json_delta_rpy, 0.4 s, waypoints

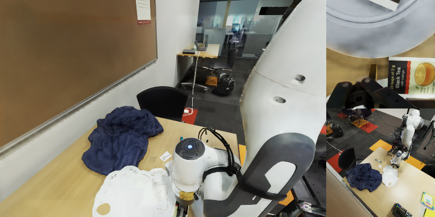R 515 131 3, -3 -1 -100, -1 100 -1, 81. Camera 513 365 604, 27 -79 -55, -95 -32 -1

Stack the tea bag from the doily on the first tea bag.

{"arm": {"position": {"x": -0.4, "y": 0.2, "z": -0.1}, "grip": 0.30}}
